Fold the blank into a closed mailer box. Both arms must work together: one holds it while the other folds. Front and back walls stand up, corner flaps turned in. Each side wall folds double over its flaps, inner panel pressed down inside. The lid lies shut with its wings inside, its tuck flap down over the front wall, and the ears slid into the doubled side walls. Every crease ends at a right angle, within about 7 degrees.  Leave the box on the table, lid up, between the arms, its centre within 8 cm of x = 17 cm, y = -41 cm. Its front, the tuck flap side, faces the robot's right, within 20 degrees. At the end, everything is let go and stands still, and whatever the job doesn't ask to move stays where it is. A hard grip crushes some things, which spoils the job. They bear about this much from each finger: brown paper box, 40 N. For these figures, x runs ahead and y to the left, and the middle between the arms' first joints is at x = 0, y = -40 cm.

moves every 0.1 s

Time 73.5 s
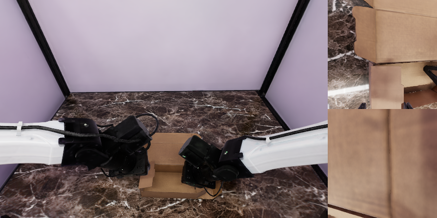C540 R519643323470590531593535490000 L482621321528590534596472496040

R499509501 L501517500500501501500
R499509501 L507516502
R499509501 L513517504502501501500
R499509501 L514522503501501503500
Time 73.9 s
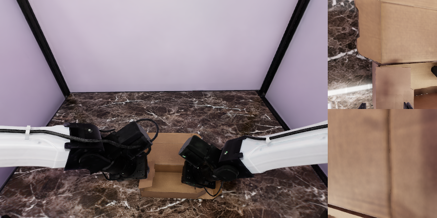C540 R519643323470590531593535490000 L481626321526590534596474496040

R499509501 L512525502501501505500
R499509501 L511523501501500505500
R499509501 L511518500502501507500
R499509501 L511515500503501508500
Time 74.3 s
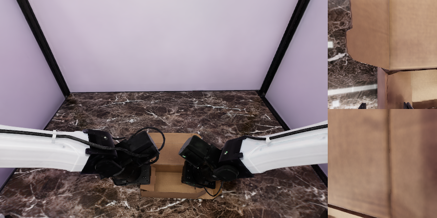C540 R519643323470590531593535490000 L481634321518593533598482496040

R499509501 L511511501503500510495
R499509501 L510507502503500510495
R499509501 L506504502502500510492
R499509501 L501505501502499509492
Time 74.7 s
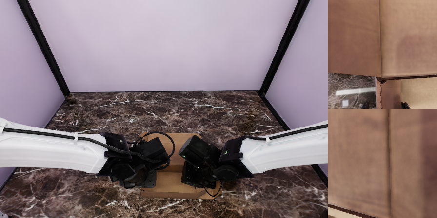C540 R519643323470590531593535490000 L483638322509593535600492494032

R499509501 L500503500501499506493
R499509501 L499502499501499505492
R499509501 L500502499501499503492
R499509501 L500501500501499503492
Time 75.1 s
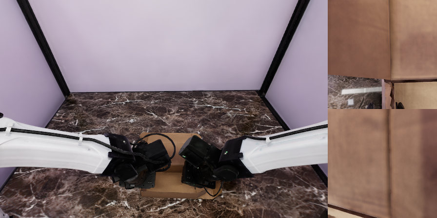C540 R519643323470590531593535490000 L481639322505593535600497494021

R499509501 L500502499501500504492
R499509501 L500502499501500503492
R499509501 L501501499500500503493
R499509501 L503500499500500502494
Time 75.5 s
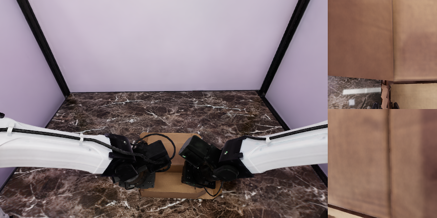C540 R519643323470590531593535490000 L480639322504593536600498494011

R499509501 L502500499
R499509501
R499509501
R499509501
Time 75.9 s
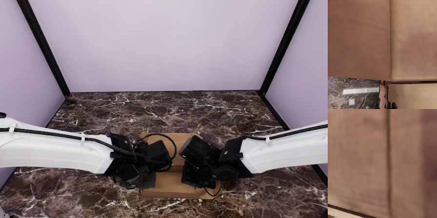C540 R519643323470590531593535490000 L481639322503593536600499495008

R499509501
R499509501
R499509501
R499509501
R499509501
R499509501
R499509501
R499509501
R499509501
R499509501
R499509501
R499509501
R499509501
R499509501
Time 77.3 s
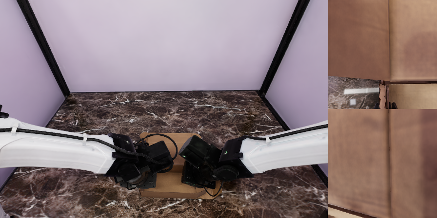C540 R519643323470590531593535490000 L481639322502593536600500495008

R499509501
R499509501
R499509501
R499509501
R499509501
R499509501 L500500499500500500505
R499509501 L500500499500500500505
R499509501
R499509501
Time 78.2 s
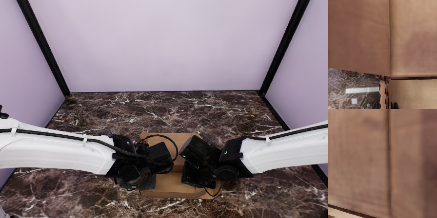C540 R519643323470590531593535490000 L480639321501593535600501494012

R499509501 L501500502
R499509501 L501500502
R499509501 L501500502501499499512
R499509501 L501500502501499499512
R499509501 L501500502501499499508
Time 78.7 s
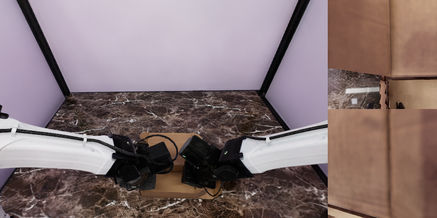C540 R519643323470590531593535490000 L480639321501593536600501494023

R499509501 L501500502
R499509501 L501500502
R499509501
R499509501 L500487501
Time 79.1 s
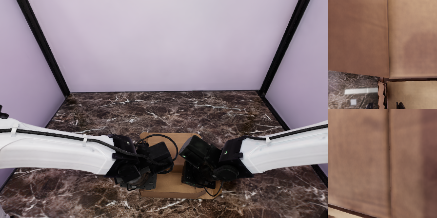C540 R519643323470590531593535490000 L481639322502593536600500494024

R499509501 L500473500
R499509501 L500461500499500497500
R499509501 L499451500500500493500
R499509501 L508454500499500486495
